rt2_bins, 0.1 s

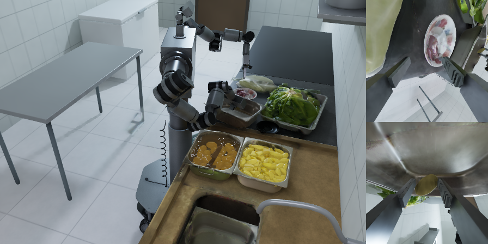R 387 52 136, 34 52 -78, -83 56 1, 35. L 455 516 128, -2 -62 -79, -2 -79 62, 50. Base. Camera 206 -1727 1222, -8 82 -56, 100 10 0

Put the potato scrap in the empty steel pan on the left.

0 131 129 123 127 128 127 255 128 128 128 128 128 128 91 128 128 128
